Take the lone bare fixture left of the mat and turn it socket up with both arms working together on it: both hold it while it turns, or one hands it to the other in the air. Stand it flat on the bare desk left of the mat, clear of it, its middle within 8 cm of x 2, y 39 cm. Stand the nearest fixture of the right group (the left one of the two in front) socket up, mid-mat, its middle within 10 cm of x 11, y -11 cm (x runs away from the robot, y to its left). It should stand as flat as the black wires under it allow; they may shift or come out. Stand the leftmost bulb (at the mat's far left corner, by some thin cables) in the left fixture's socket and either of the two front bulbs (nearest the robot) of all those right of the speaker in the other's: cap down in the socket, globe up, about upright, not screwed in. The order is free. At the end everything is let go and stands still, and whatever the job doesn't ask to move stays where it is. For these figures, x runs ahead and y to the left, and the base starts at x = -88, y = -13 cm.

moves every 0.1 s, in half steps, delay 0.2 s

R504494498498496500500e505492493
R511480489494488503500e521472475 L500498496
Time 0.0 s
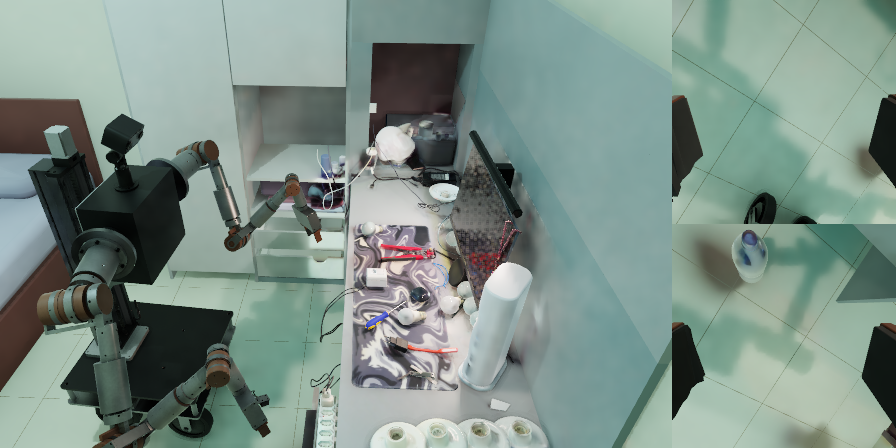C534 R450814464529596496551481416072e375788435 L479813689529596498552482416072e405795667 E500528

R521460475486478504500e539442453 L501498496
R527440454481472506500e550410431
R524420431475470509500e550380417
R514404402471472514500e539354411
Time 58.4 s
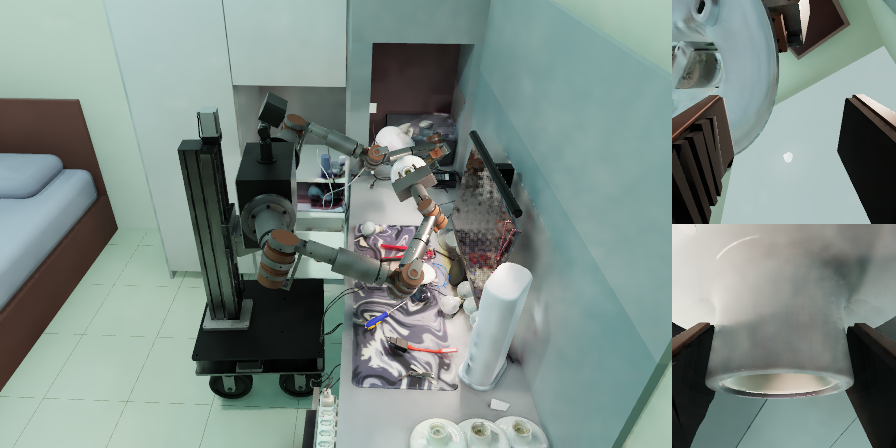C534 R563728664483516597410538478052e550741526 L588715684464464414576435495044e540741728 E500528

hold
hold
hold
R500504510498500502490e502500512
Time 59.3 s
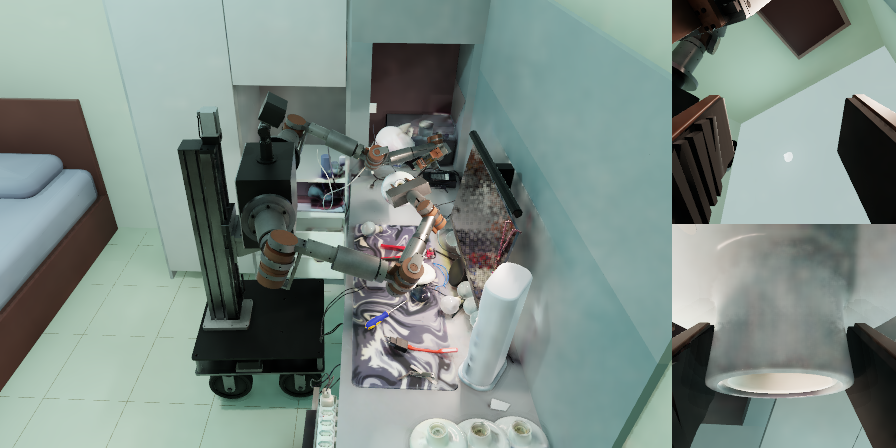C534 R563738675482531594407527474051e549739538 L588715683463464414576435495044e541741727 E500528

R471596601450512514490e473462645
R463596585446516510490e461458641
R462588565448518508490e452460629
R465572545456518505490e451464604
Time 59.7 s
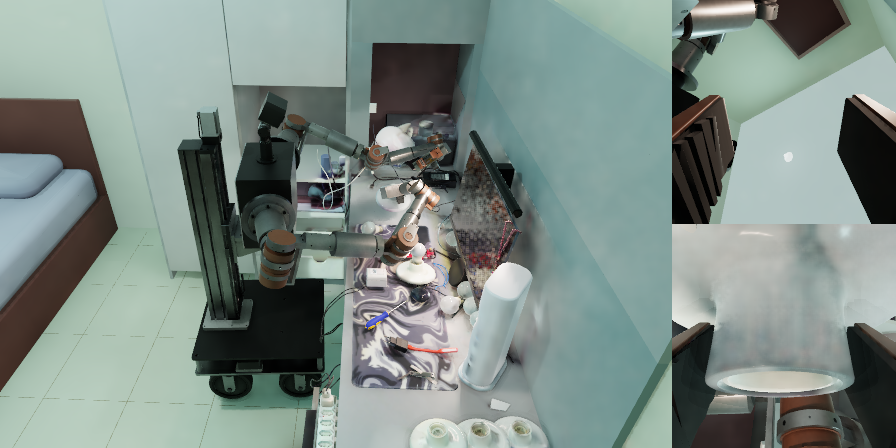C534 R558760694485562577403506477051e544732565 L588715683463464414576435495044e541741727 E500528

R469554527466514503490e459474577
R480532513480508499490e475484543
R492512506494504500490e492496514
hold
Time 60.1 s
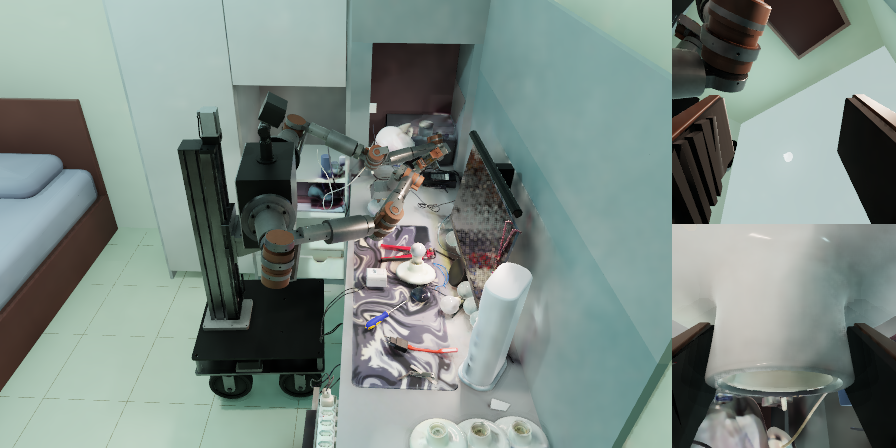C534 R552772701490580560401498486051e537726583 L588715684463464414576435495044e540741728 E500528

hold
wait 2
R500508500e502508496
R496526500502500498490e502522490
R496530500e504526488
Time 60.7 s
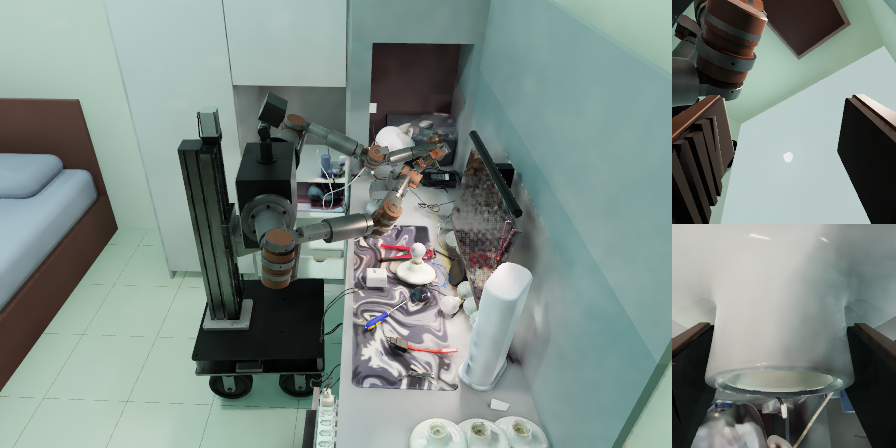C534 R552773701491580559401499487051e536726584 L588715684463464414576435495044e540741728 E500528

R498518500e502514492
R498504500
R498500500
hold
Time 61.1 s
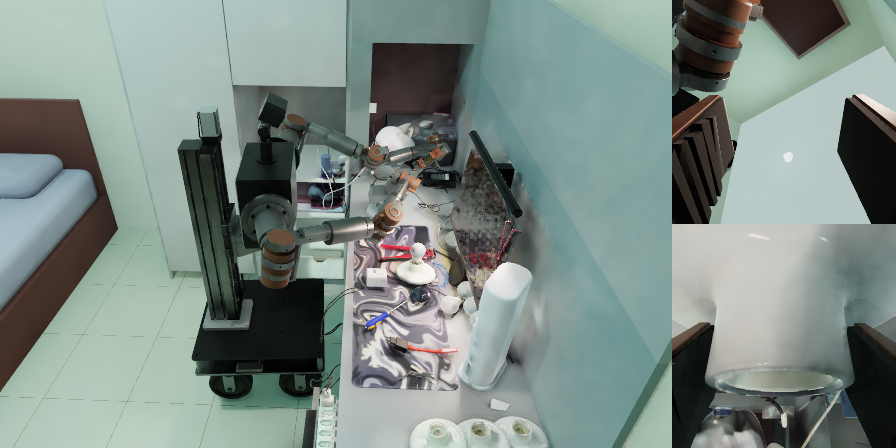C534 R551776701491579560401499487051e536729583 L588715684463464414576435495044e540741728 E500528

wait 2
R500500500502500500521 L500500502500500500528
R500500500502500500521 L500500500500500500528
R502500500500500500509 L500502500500500500510
hold
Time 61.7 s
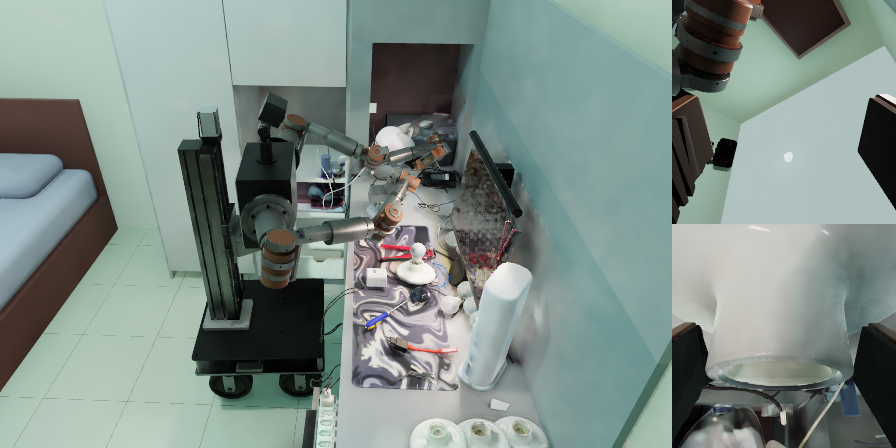C534 R551776701492579561401500487072e536729583 L588715684463464414576435495072e540741728 E500528

hold
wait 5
R498488504506498498500e506506490
R494452512524492495500e517516469
R490414514540488493500e530526443
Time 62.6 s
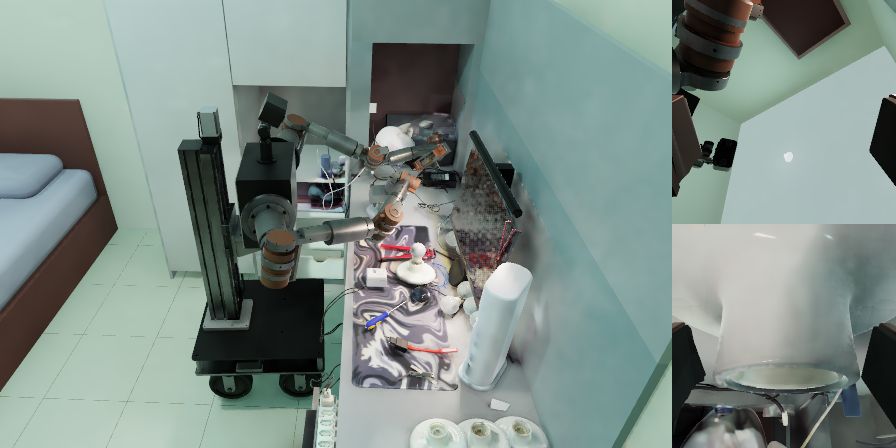C534 R551775702492578562401501486072e538730581 L588715684463464414576435495072e540741728 E500528

R486396504546486492500e530528433
R484400493542488491500e526526437
R488434488526494495500e515518457
R496474492510498498500e507508482
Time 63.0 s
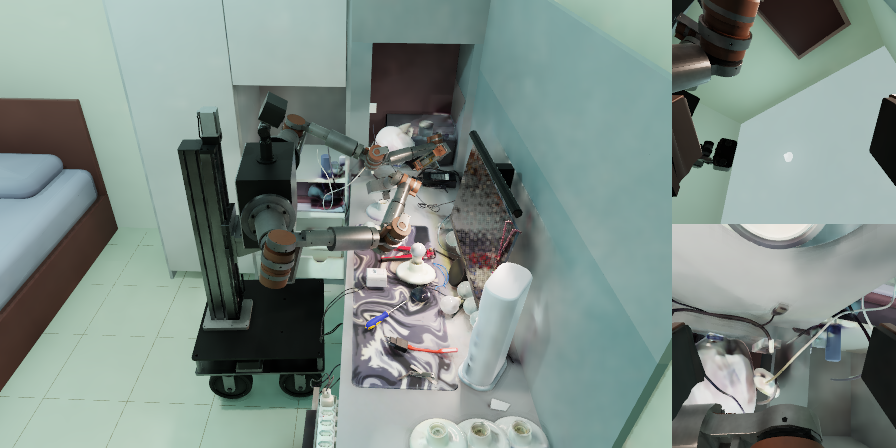C534 R547755703488556582403512478072e542734572 L588715684463464414576435495072e540741728 E500528

R500496498
hold
hold
hold
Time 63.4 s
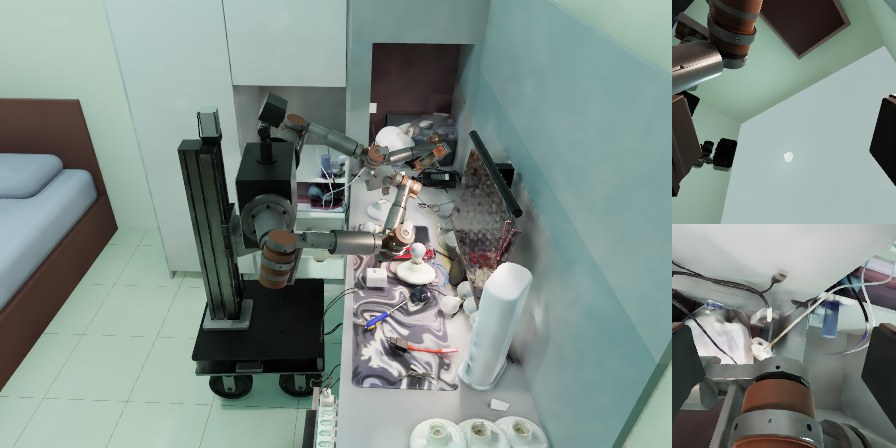C534 R547751702488552585404514478072e544736567 L588715684463464414576435495072e540741728 E500528

L500502500504498498500e500500500
L500508502514496492500e502498504
L500518504529492485500e504496510
L502526508543488477500e506496512
L503530516551484470500e507494516
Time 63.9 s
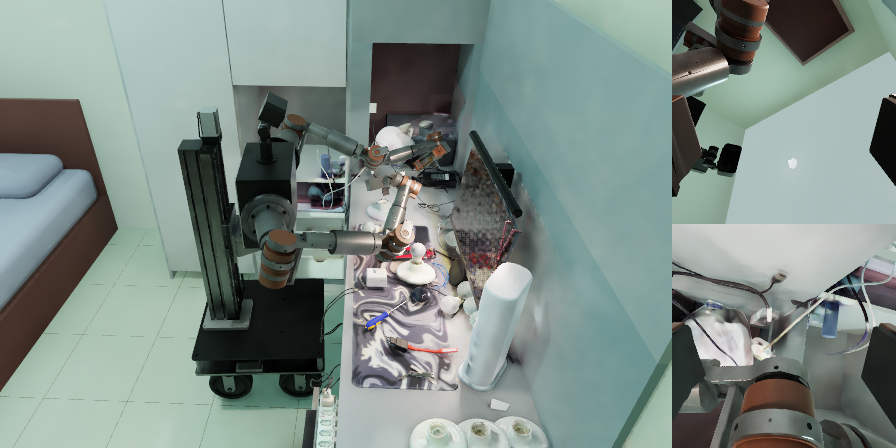C534 R547751702488552585403514478072e544736567 L588717684464475410572432490072e541741728 E500528

L505528522557482464500e507492518
L507524528563480460500e507490518
L507516532565480458500e507488518
L505506534562480456500e507488518
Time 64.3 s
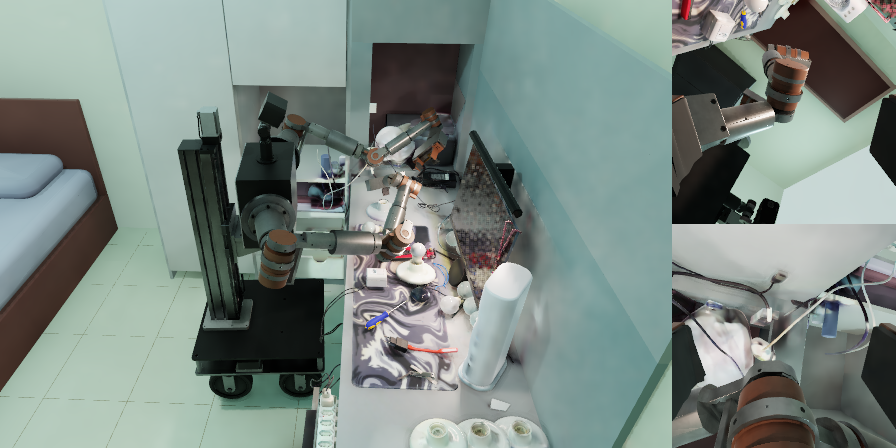C534 R547751702488552585403514478072e544736567 L589722688476522406556424468072e542739732 E500528

L503496536558480454500e507490516
L499488532554482454500e508488514
L495482526548484456500e506488512
L493480522539486461500e506490510
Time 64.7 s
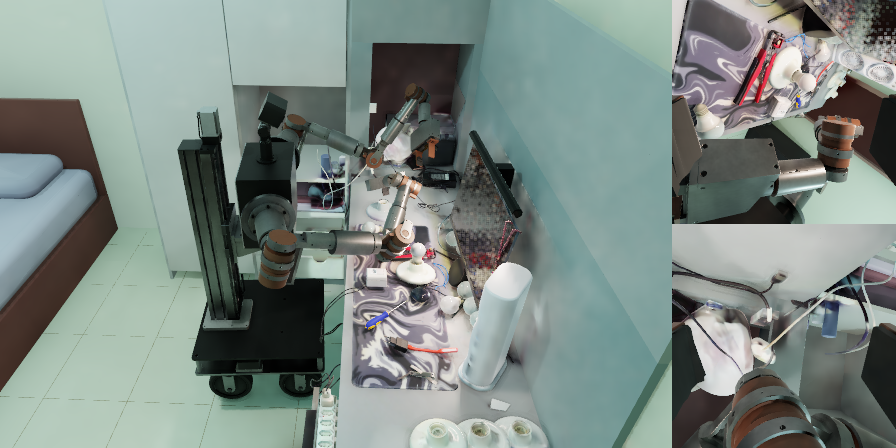C534 R547751702488552585403514478072e544736567 L590722696503564423538428442072e544737735 E500528

L491480516531490467500e504490506
L492482510523494475500e504494504
L494488504513498484500e502496502
L498496500504498494500e500500502
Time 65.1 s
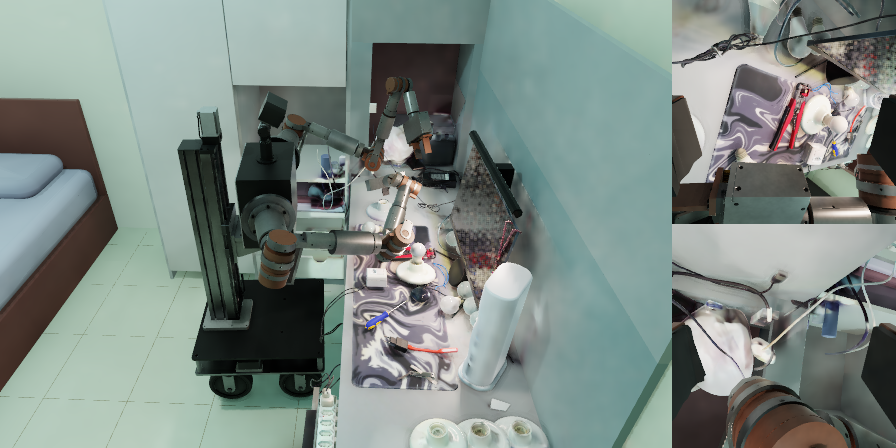C534 R547751702488552585403514478072e544736567 L588718699526577441527436428072e545735737 E500528

hold
hold
hold
hold
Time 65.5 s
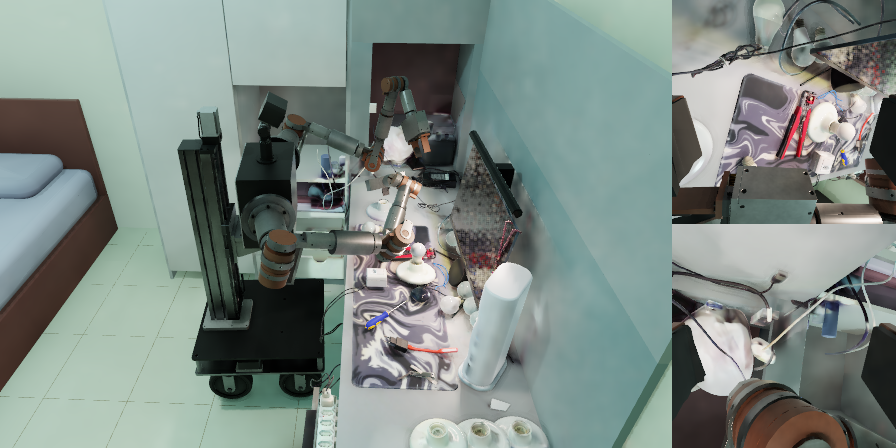C534 R547751702488552585403514478072e544736567 L588718699528577443526437427072e545735737 E500528

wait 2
B500495498
B500491496
B499486495
B499482494
B499481493
B500480493
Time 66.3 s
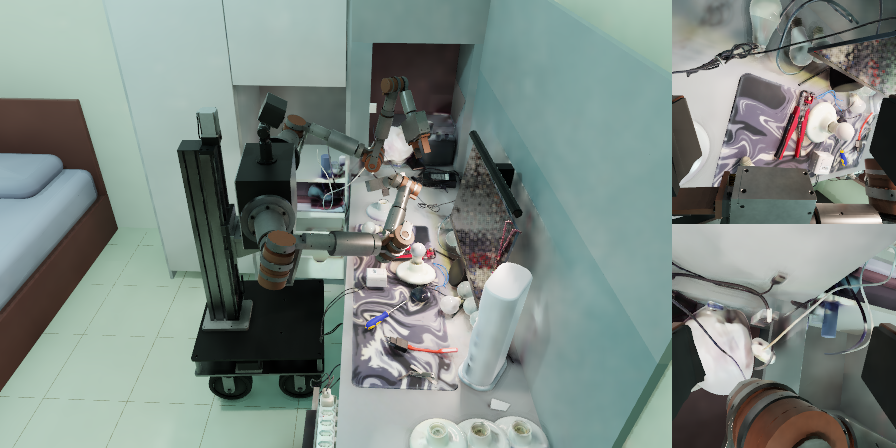C534 R547751700488552585403514478072e543736564 L588718696528577443525437427072e545735734 E500528

B500480493
B500481493
B500481493
B500481493
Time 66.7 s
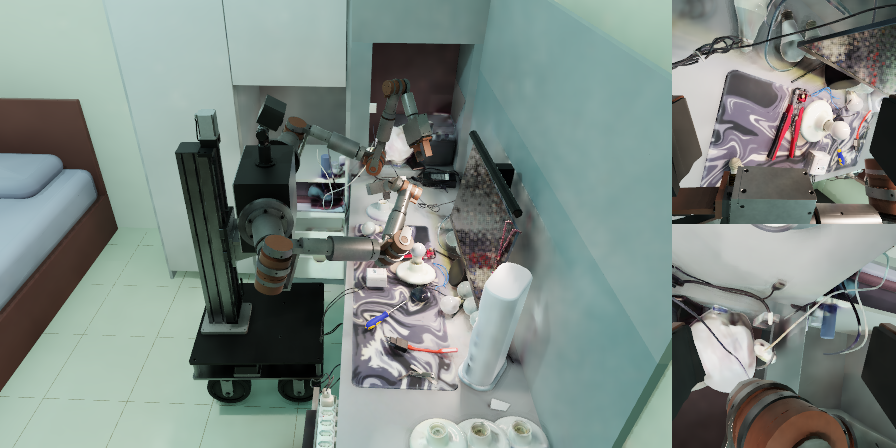C534 R548751693490552585403514480072e542736558 L588718689527577443524437426072e546735728 E500528

B500481493
B500481493
B500480493
B500480494
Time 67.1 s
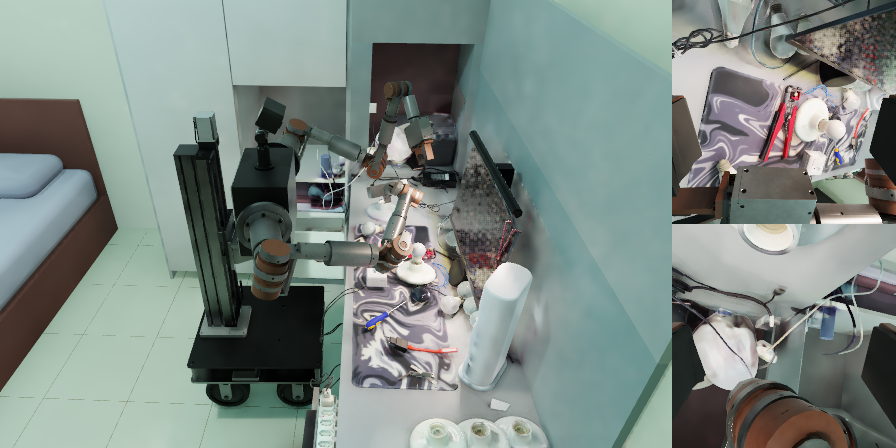C534 R548751686491552585403514481072e541736552 L589718682526577442523437426072e547735721 E500528

B500480494
B499481493
B499481493
B499481493
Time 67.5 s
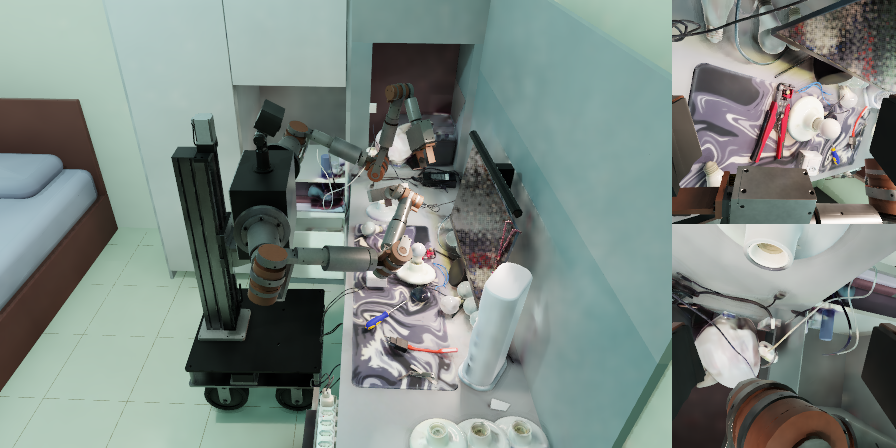C534 R549751680492552585403514482072e540736545 L589718675526577442522437426072e548735715 E500528

B500481493
B500481493
B500481493
B500481493
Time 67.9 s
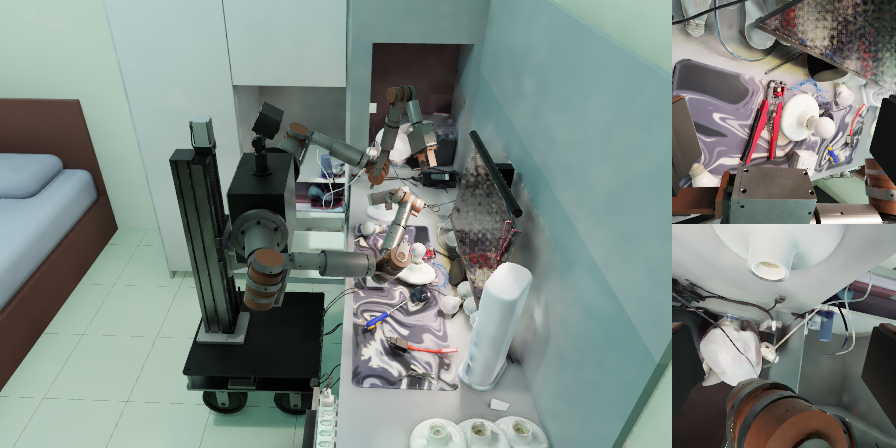C534 R549751674493552585402514483072e538736539 L590718668525577442521437425072e549735708 E500528

B500481493
B500480494
B500480493
B500480493
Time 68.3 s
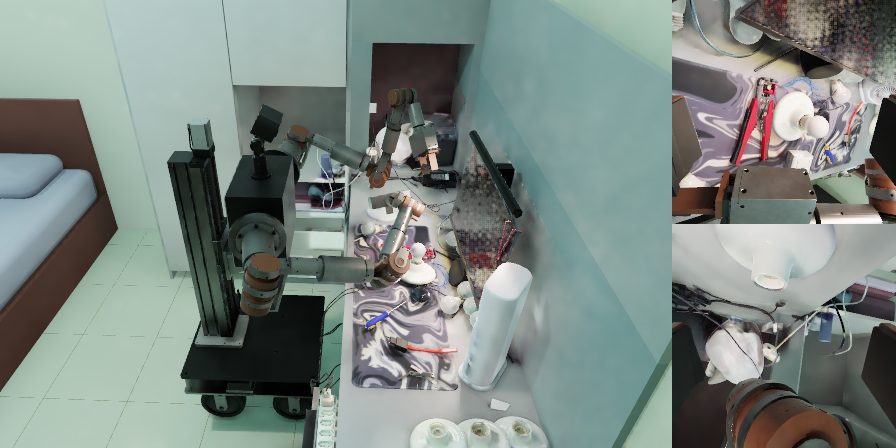C534 R549751667494552585402514484072e537736533 L590718661524577441521437425072e550735702 E500528

B500481493
B500481493
B500481493
B500481493
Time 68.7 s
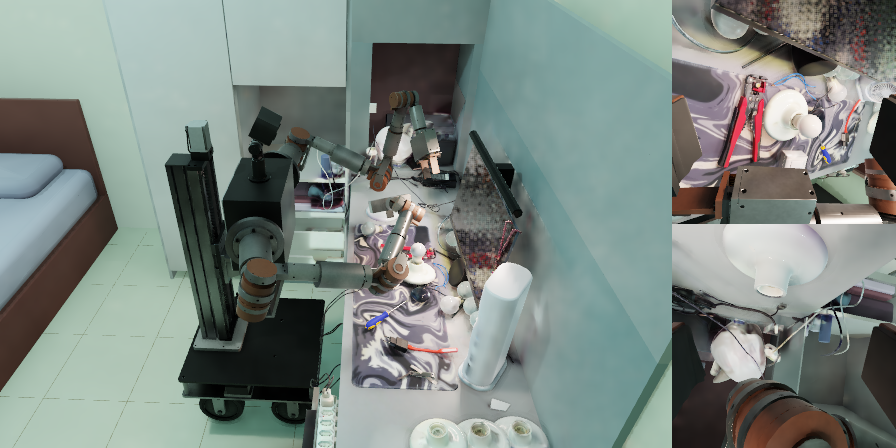C534 R550751660495552585402514486072e535736526 L590718654523577441520437425072e550735695 E500528

B500481494
B500481494
B500481493
B500481493
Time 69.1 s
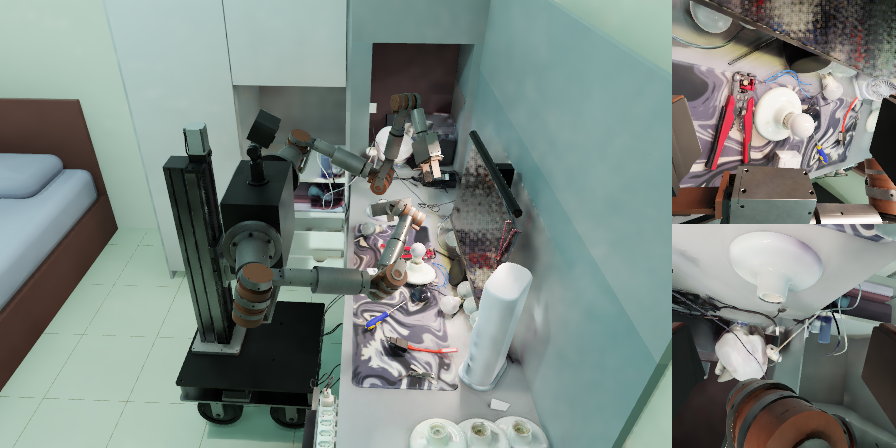C534 R550751654496552585402514487072e534736520 L590718647523577441519437425072e551735689 E500528

B499480493
B499480493
B499480493
B499481493
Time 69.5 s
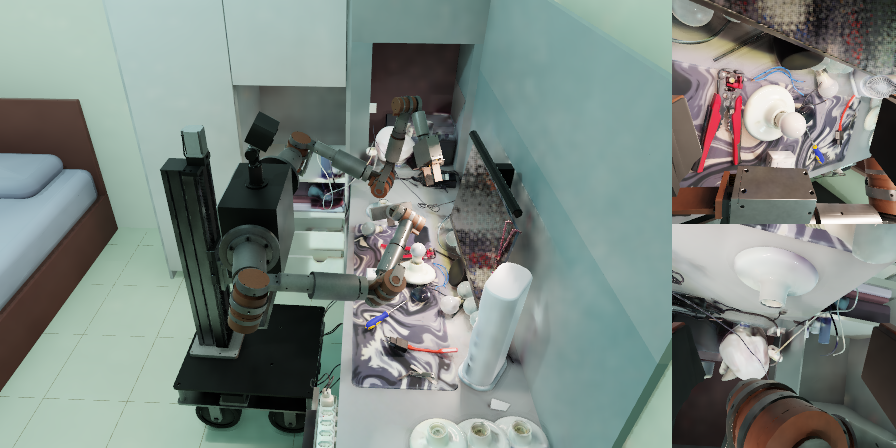C534 R550751648497552585402514488072e532736514 L590718640522577441518437424072e551735682 E500528

B499481493
B499481493
B499481494
B499481493
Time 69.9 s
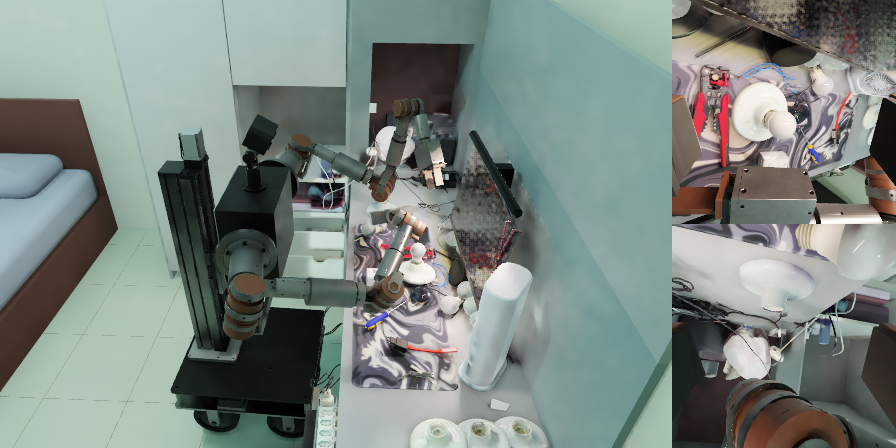C534 R550751641498552585402514489072e531736507 L590718633521577440517437424072e552735676 E500528

B499481493
B499481493
B499481493
B499481493
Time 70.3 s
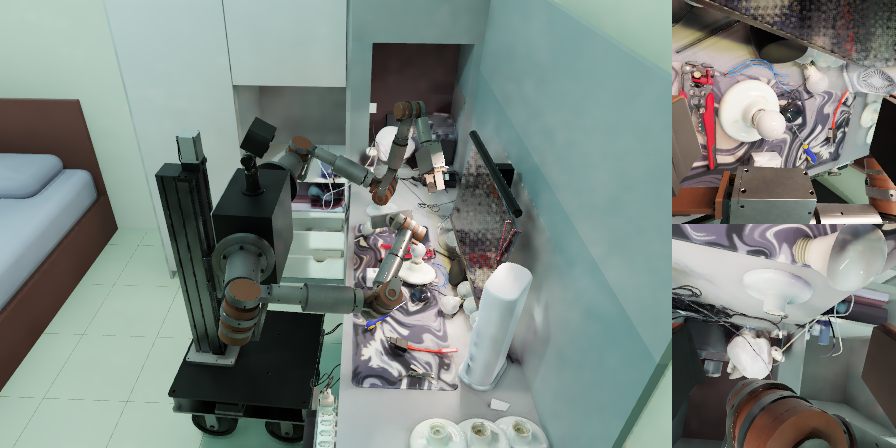C534 R550751635499552585401514491072e529736501 L590718626521577440516437424072e552735669 E500528

B499486495
B499490497
B499495498
hold
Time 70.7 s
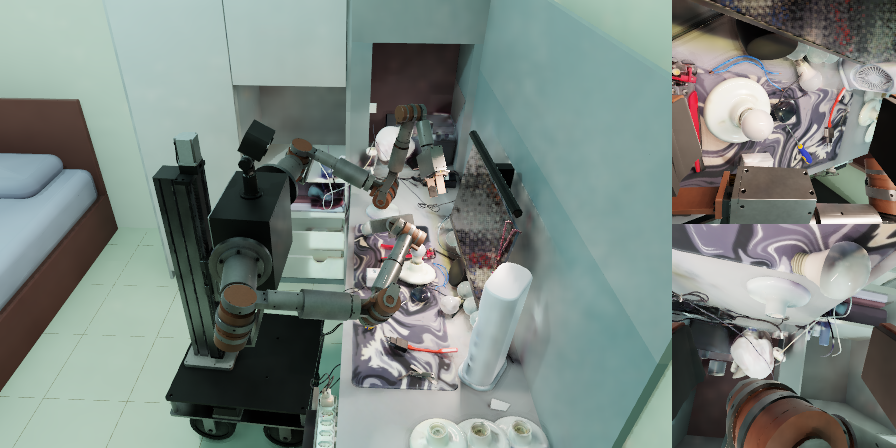C534 R550751629500552585401514492072e528736496 L590718620520577440515437424072e553735664 E500528

hold
hold
L513508529504500502500e504500518
L545528596512496503500e513498563
L571544671519492504500e516498611
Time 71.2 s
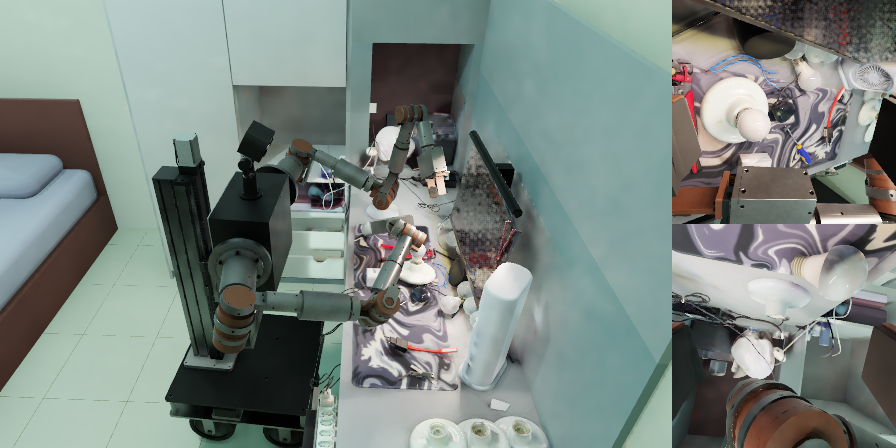C534 R550751628500552585401514492072e527736495 L591718622520578441515438423072e553734668 E500528

L568548714519490506500e513494633
L547538704515490508500e504492624
L524524640509494505500e498492585
L509508559e498498536
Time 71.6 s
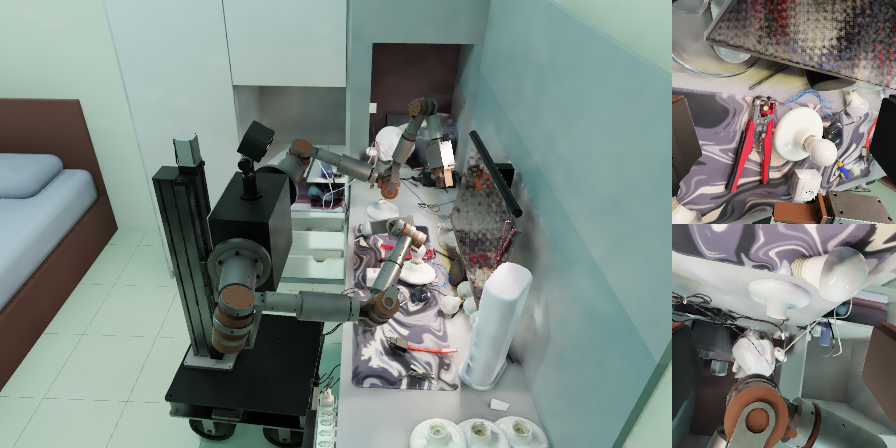C534 R550751628500552585401514492072e527736495 L604727660519586452521449417072e556733685 E500528

L501500512
hold
hold
hold
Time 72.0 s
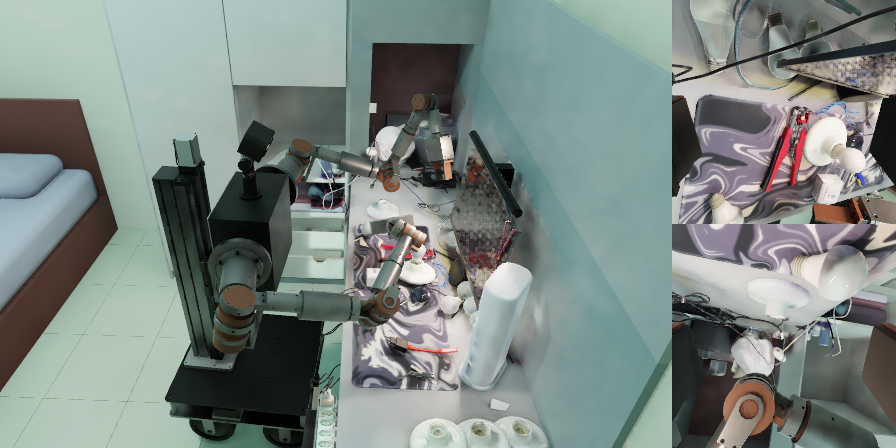C534 R550751628500552585401514492072e527736495 L605728668520586454522450416072e555734693 E500528

L516518502500498502500e498506500
L558564512502494504500e496522500
L596620532509490505500e492538503
L602662553517490506500e489546505
L582666566521492506500e489544505
L546620551517496504500e490532505
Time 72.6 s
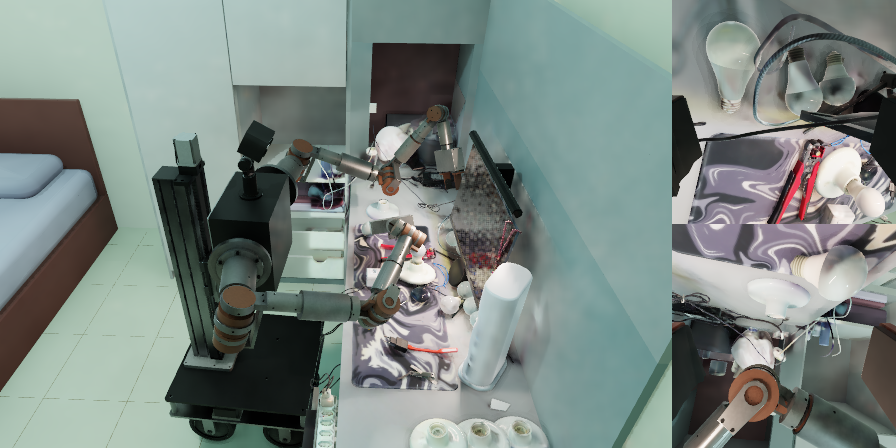C534 R550751628500552585401514492072e527736495 L622750675520590460528456415072e554738694 E500528

L515550523508500503500e496514502
L501510506
hold
hold
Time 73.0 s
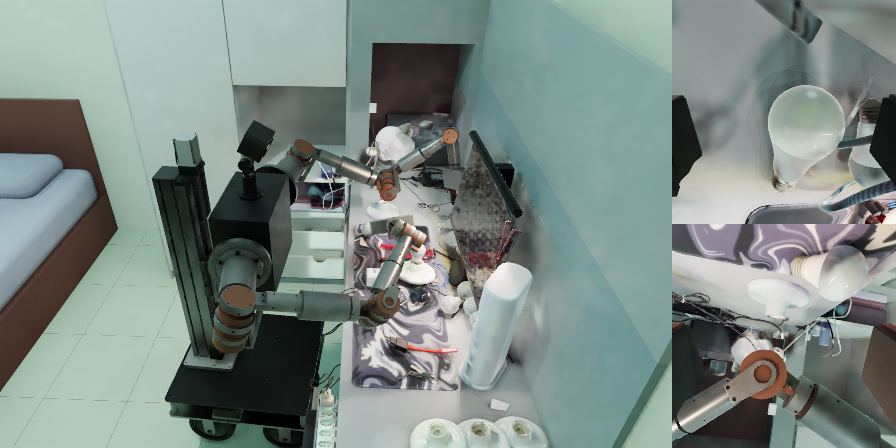C534 R550751628500552585401514492072e527736495 L628766681518593467530463412072e552743694 E500528

hold
L515526488e499508494
L537576470e496520482
L537588466e496522478
L514548482e497514488
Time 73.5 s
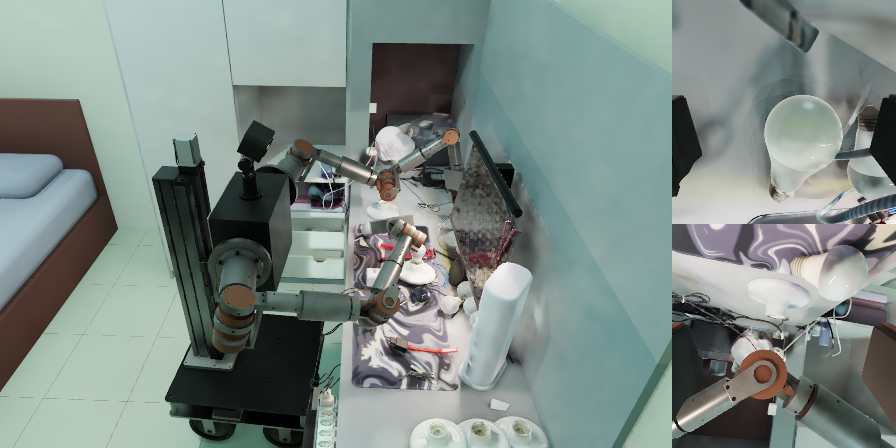C534 R550751628500552585401514492072e527736495 L632772678519593468530463412072e552744693 E500528

L502510496
hold
hold
hold
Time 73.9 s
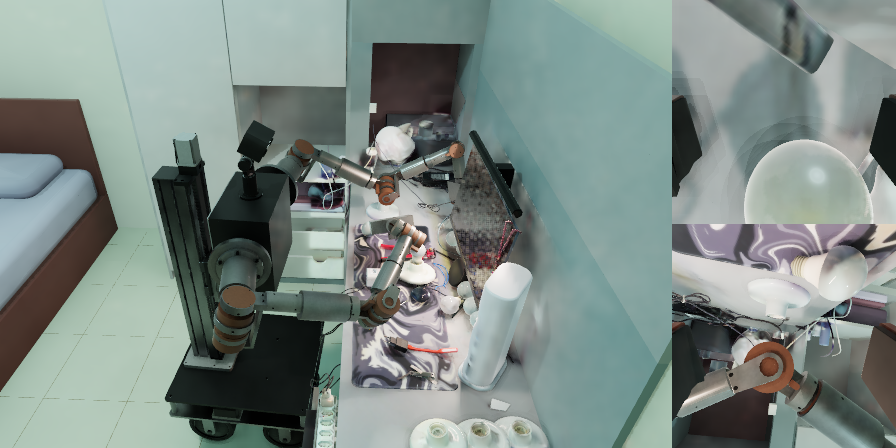C534 R550751628500552585401514492072e527736495 L634779676518593468530463412072e551747692 E500528

L482500520e493520507
L446500562e480548522
L438502575e477552525
L468504540e487528514
L493504509
hold
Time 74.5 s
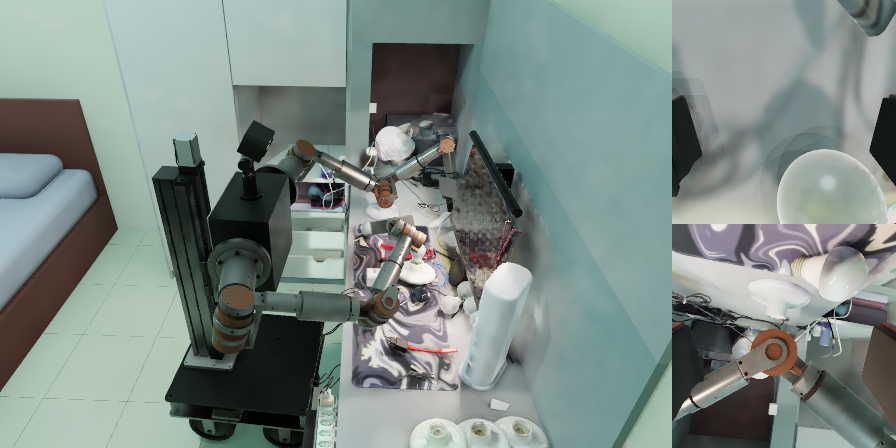C534 R550751628500552585401514492072e527736495 L624778687518593468530464412072e549752694 E500528

hold
hold
hold
L498502496498498504500e502498500
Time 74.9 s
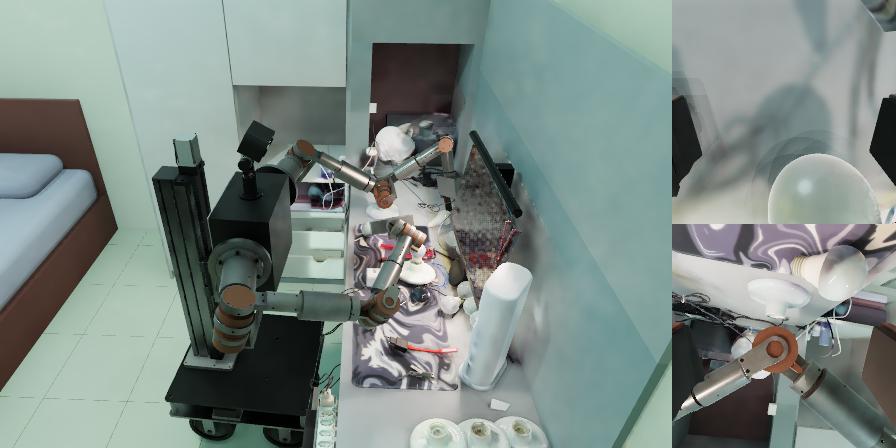C534 R550751628500552585401514492072e527736495 L624778687518593468530464412072e549753695 E500528

L493502487497492512500e504488502
L485506475497482525500e508480503
L479506470498476532500e512470503
L473504473498474536500e513466505
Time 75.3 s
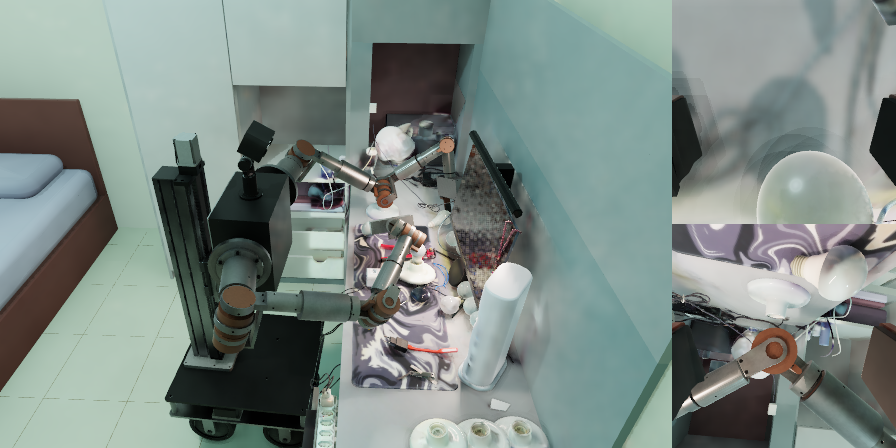C534 R550751628500552585401514492072e527736495 L623779684512594467540465415072e550751696 E500528

L469502477500472538500e513464505
L470502483504472536500e511468505
L477500488505476528500e508474503
L485498496504486516500e504484502
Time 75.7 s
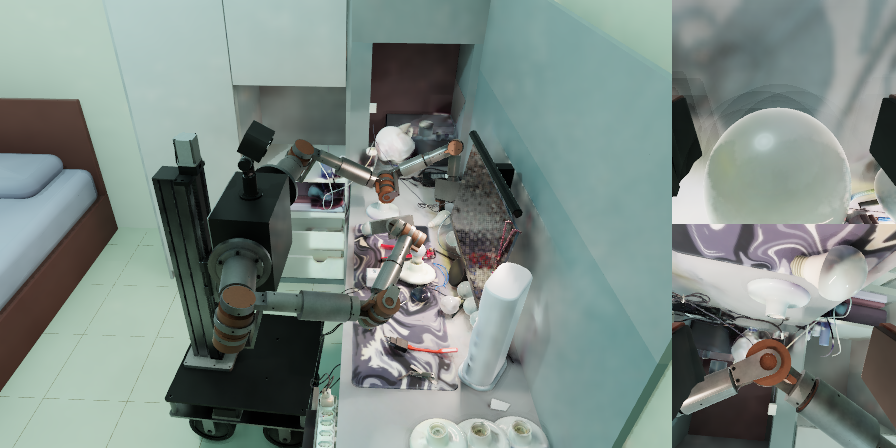C534 R550751628500552585401514492072e527736495 L616780679492594467565480427072e552744696 E500528

L494498499501496506500e502494500
hold
hold
hold
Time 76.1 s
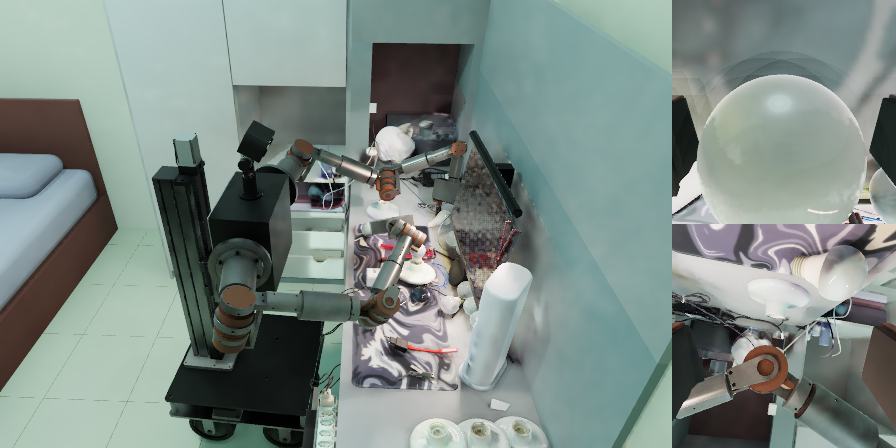C534 R550751628500552585401514492072e527736495 L614780678487594468570486430072e553742696 E500528

hold
L500502498e500504500
L496502496e498508498
L496500496e498508498
L498502498e498504498
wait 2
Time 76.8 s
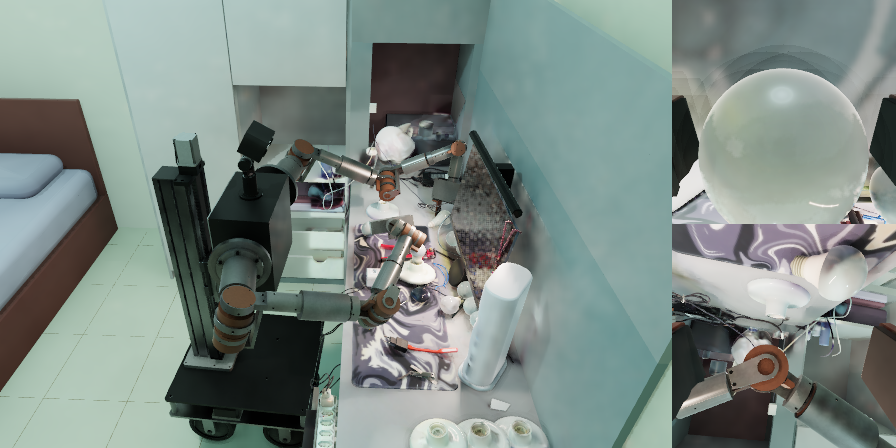C534 R550751628500552585401514492072e527736495 L614780678487594468571486431072e553742696 E500528

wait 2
L500500500500500500495
L500500500500500500495
L500500500500500500490
L500500500500500500490
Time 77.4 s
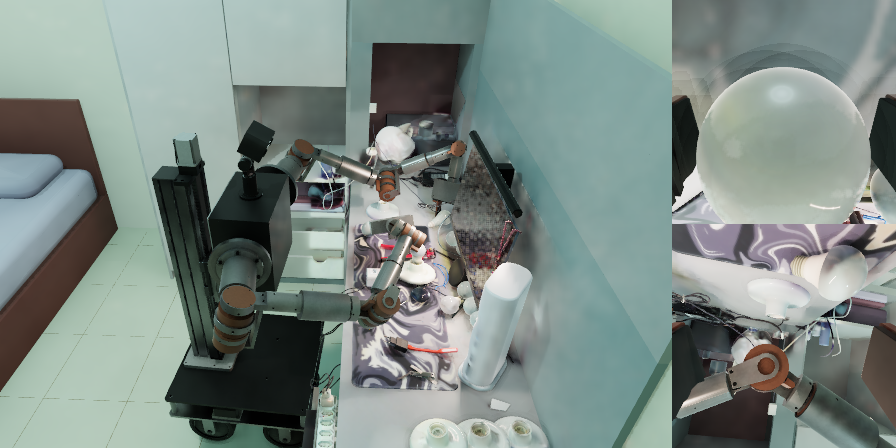C534 R550751628500552585401514492072e527736495 L614780678487594468571486431069e553742696 E500528

L500500500500500500490
L500500500500500500490
L500500500500500500490
L500500500500500500495
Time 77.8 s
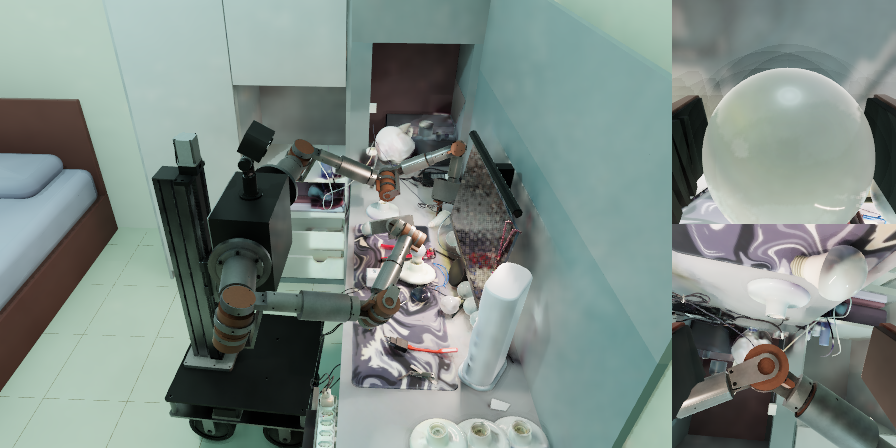C534 R550751628500552585401514492072e527736495 L614780678487594468571486431060e553742696 E500528

L500500500500500500495
L500500500500500500495
L500500500500500500505
hold
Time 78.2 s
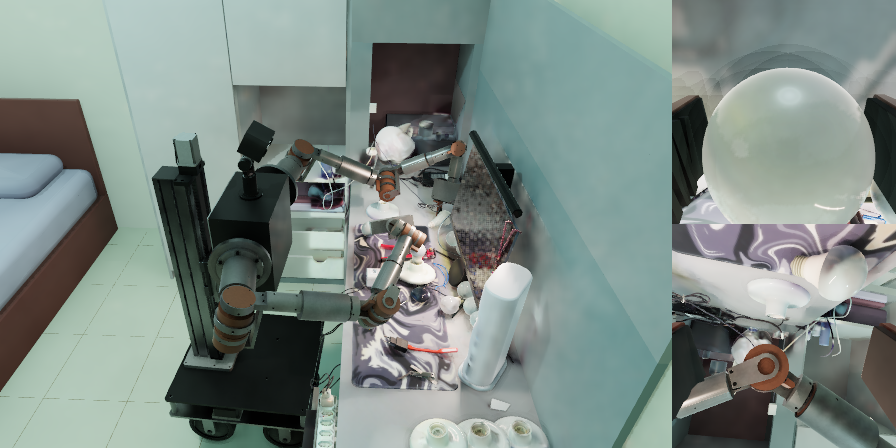C534 R550751628500552585401514492072e527736495 L614780678487594468571486431060e552742700 E500528

hold
L516492520499502490500e498498520
L552464573496510466500e492488571
L583430630498516442500e479472623
L587404659502520433500e466462645
L563400648509520439500e461456631
L533428599510514461500e468470588
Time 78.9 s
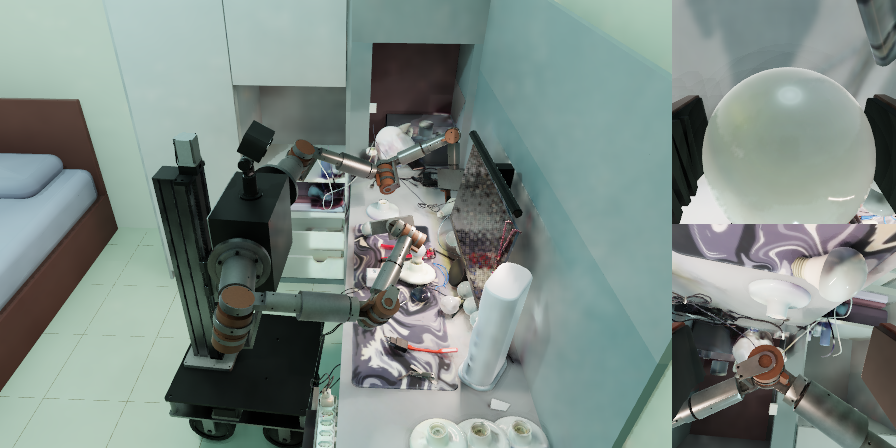C534 R550751628501552585401514492072e527736495 L629767698518592466551461423061e549738714 E500528

L509472541504506485500e486486536
L501494508
hold
hold
